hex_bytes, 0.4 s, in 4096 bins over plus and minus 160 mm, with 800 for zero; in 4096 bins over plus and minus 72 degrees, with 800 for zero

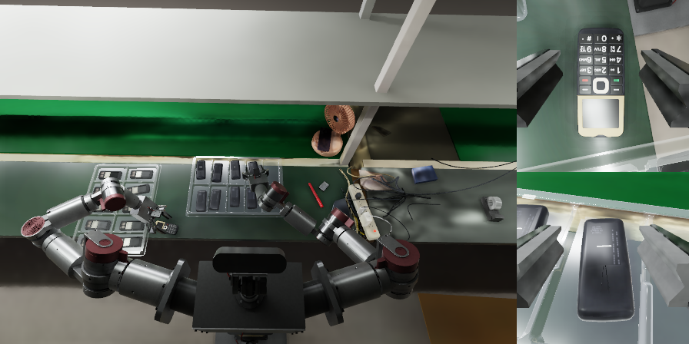R -1 1264 751, -13 57 81, 99 -1 17, 55. L -386 1259 453, 34 94 -7, -21 0 -98, 57. Camera 1319, 1 87 50, 100 -2 0

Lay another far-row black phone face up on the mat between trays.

74D80387080080080050A800800800800800800505
